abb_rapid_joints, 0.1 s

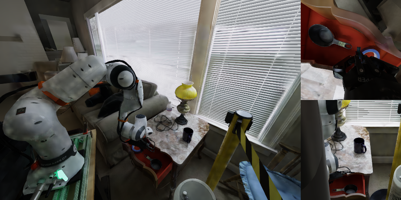R joints 14 60 -2 -123 -31 184 -3, 430 134 -36, 0 0 -100, -72 69 0, 13. Camera 254 -460 744, 35 82 -45, 92 -39 0
MoveAbsJ [13.6,60.3,-2.0,-123.4,-31.3,184.2,-2.5], vmax, fine, tool0;
g_MoveTo 12.7;

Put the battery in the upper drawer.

MoveAbsJ [14.6,64.5,-2.8,-120.0,-30.6,185.2,-1.7], vmax, fine, tool0;
g_MoveTo 0.4;
